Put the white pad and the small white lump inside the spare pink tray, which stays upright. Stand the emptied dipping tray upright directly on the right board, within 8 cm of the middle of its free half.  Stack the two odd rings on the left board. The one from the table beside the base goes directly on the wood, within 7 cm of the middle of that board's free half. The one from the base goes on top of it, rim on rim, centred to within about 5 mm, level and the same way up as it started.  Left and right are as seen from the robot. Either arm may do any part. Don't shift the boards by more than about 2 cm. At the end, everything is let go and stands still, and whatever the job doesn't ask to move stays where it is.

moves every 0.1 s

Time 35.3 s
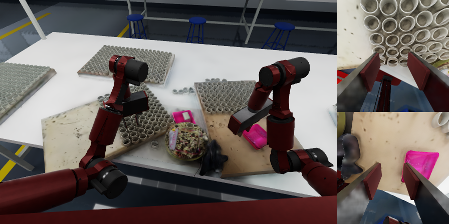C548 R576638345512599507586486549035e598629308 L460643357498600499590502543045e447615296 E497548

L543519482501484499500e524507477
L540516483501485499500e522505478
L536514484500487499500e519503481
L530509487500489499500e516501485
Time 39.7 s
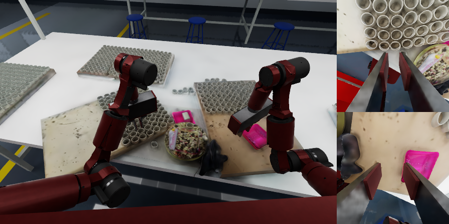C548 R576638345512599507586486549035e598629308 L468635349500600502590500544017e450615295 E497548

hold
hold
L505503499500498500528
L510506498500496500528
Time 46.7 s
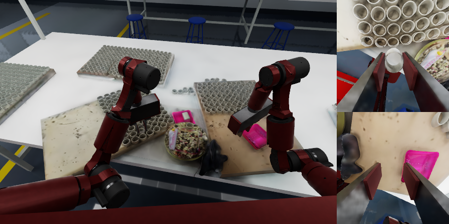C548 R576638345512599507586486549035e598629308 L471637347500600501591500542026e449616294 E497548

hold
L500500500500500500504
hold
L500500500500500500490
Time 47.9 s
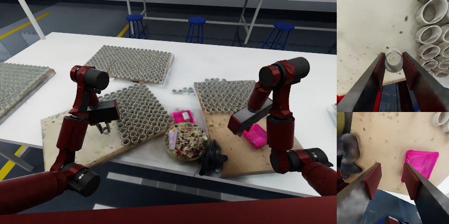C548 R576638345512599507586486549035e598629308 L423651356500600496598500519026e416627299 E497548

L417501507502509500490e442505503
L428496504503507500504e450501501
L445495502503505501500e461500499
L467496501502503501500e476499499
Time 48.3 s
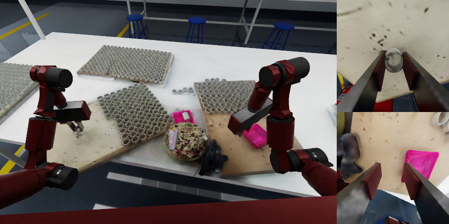C548 R576638345512599507586486549035e598629308 L395650357500600499600500509026e396628300 E497548

L487498500500501500490e491499500
L497499500
L500500500500500500504
hold
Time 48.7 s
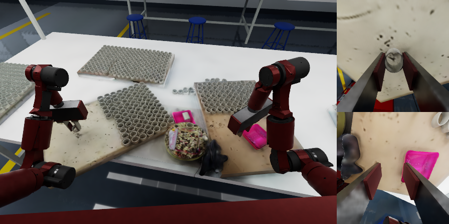C548 R576638345512599507586486549035e598629308 L393649358500600500600500509026e394628300 E497548

L500500500500500500490
L500505500
L500510500501500500504
L500511500
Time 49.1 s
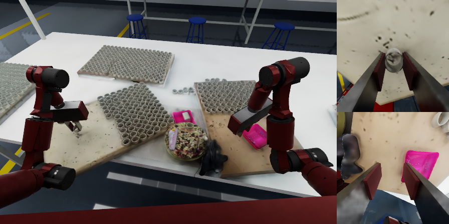C548 R576638345512599507586486549035e598629308 L393651358500600501600500508026e394628299 E497548

L500512500500500500490
L500512500
L500511500500499500504
L500508500
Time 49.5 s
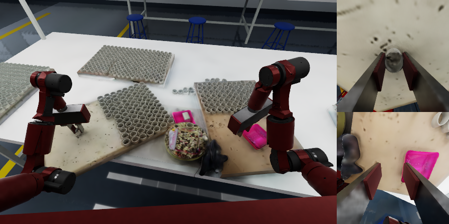C548 R576638345512599507586486549035e598629308 L394656359501600501600499509026e394631297 E497548

L500505500499500500490
L500502500499500501514
L500500500500500501514
hold
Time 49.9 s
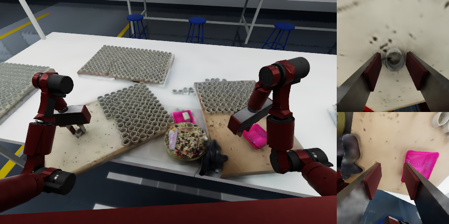C548 R576638345512599507586486549035e598629308 L394657359500600500600500509040e394631297 E497548

hold
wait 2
L500491500
L500483500
L500472500501500499507
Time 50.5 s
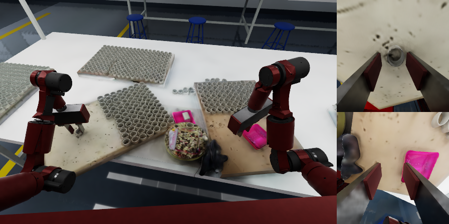C548 R576638345512599507586486549035e598629308 L393655358499600500600501509040e394630297 E497548

L500463500500500499507
L500478501
L500494501
hold
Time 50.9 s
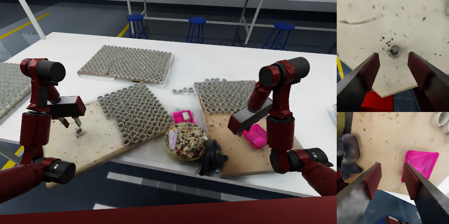C548 R576638345512599507586486549035e598629308 L393644359499600501600500509046e395625302 E497548

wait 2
L510502505501503500500e504500501
L536505516502513498500e516497504
L571508528503524495500e532492508
L604508534505533493500e545487510
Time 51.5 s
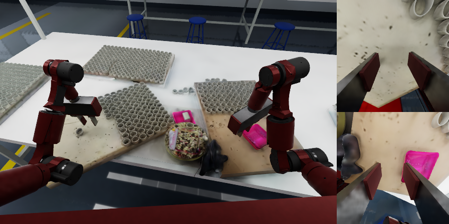C548 R576638345512599507586486549035e598629308 L415648366505600503598495483046e405623304 E497548

L630505531507539492500e555482510
L649500521509542492500e562476508
L656494507510543492500e564472505
L651488494511541492500e561469502
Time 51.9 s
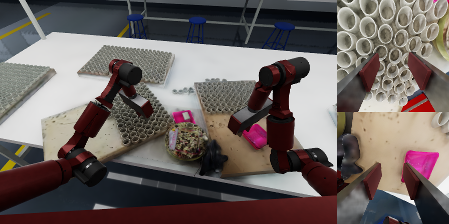C548 R576638345512599507586486549035e598629308 L478648373521597508568492427046e429614306 E497548

L636485484511537493500e555468498
L615483478510531494500e547471496
L583487479508522496500e535477495
L549490486505513497500e521486496
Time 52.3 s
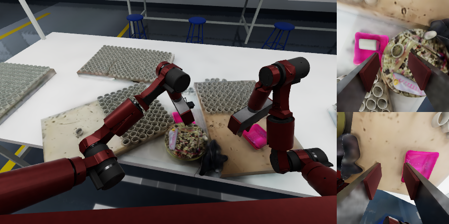C548 R576638345512599507586486549035e598629308 L522642365533594510532499405046e447603305 E497548

L518495494502505499500e508494499
L503499500
hold
hold
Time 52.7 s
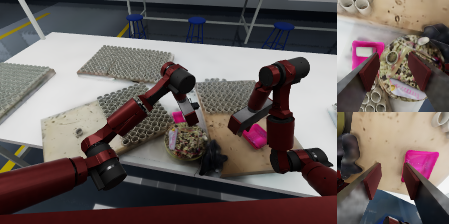C548 R576638345512599507586486549035e598629308 L525642364533594510529500404046e449602305 E497548

hold
L500505501e499501500
L500515502500501500500e498503499
L500517502e498504499
L500509501e500501499
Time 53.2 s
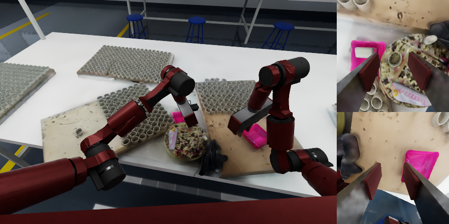C548 R576638345512599507586486549035e598629308 L525646365533594510528501404046e448603305 E497548

hold
hold
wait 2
L500504498499503500500
L501508497499504500500
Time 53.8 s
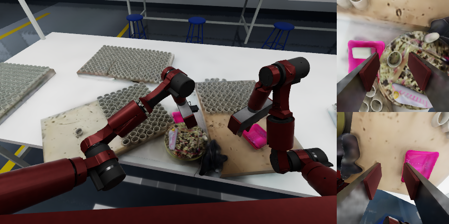C548 R576638345512599507586486549035e598629308 L525647365533594509526501403046e448603305 E497548

L501510498500503500500
L500510499
L500511499
L500511500
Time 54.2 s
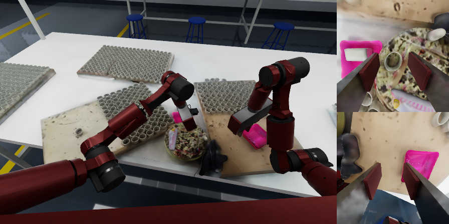C548 R576638345512599507586486549035e598629308 L525651364534594508524500403046e448604304 E497548

L499507500
L500504500
L500502500500500500473
L500500500500500500473
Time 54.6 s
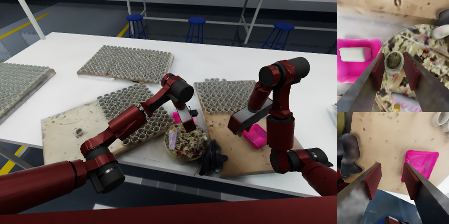C548 R576638345512599507586486549035e598629308 L525653364534594508524500403028e448605304 E497548

L500499500500500500492
L500500500500500500492
L500500500500500500492
L500492500
L500484500500498500490
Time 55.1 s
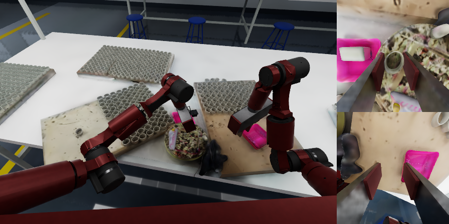C548 R576638345512599507586486549035e598629308 L525653364533594508524500403028e448605304 E497548

L493474500500490500490
L486467500500484500490
L491482500500490500490
L498497500
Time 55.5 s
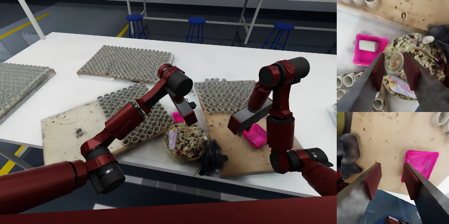C548 R576638345512599507586486549035e598629308 L521642364532594514538500408028e448605304 E497548

hold
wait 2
L494499504500498500490e498502500
L478498513501491499490e494508498
L455497524501481498490e488518495
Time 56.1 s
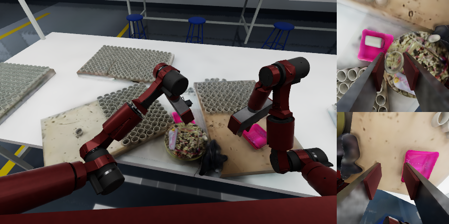C548 R576638345512599507586486549035e598629308 L515641368532593518548501412028e446608303 E497548

L430498531501471498490e483524492
L405501532501462499490e479529489
L382505526500456499490e476532485
L364510513499451499490e475533482
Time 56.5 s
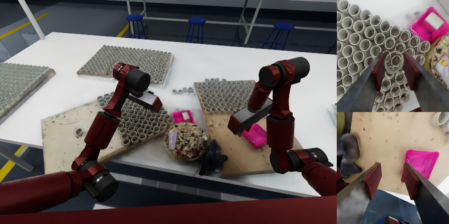C548 R576638345512599507586486549035e598629308 L470642381518592534589499455028e437621297 E497548

L354514493498448500490e475532479
L356514473498448501490e476530478
L368513458498450501490e478526478
L391511451498457501490e481521480
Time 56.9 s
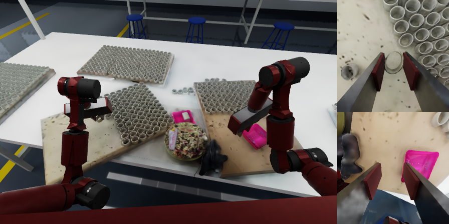C548 R576638345512599507586486549035e598629308 L411648369491594534595498530028e427633289 E497548

L421508455499468501490e486516484
L454504470500481501490e492509490
L485501489500493501490e497503496
L498500498
